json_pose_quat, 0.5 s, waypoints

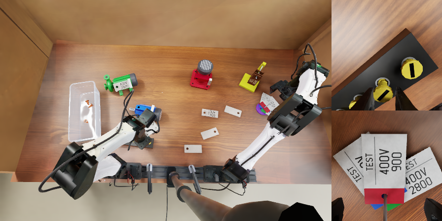R 368 -521 90, 0 1 -100, -85 -53 -1, 79. L 139 156 48, -1 1 -100, -71 -70 0, 19. Camera -37 23 930, 36 2 -93, 4 -100 -1
{"right": {"position": [0.368, -0.521, 0.090], "rotation": [0.006, -0.875, 0.484, 0.005], "gripper": 0.079}, "left": {"position": [0.139, 0.156, 0.048], "rotation": [0.002, -0.923, 0.384, 0.005], "gripper": 0.019}}

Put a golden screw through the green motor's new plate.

{"right": {"rotation": [0.006, -0.875, 0.484, 0.004], "gripper": 0.080}, "left": {"position": [0.153, 0.162, 0.093], "rotation": [0.008, -0.930, 0.367, -0.025], "gripper": 0.014}}
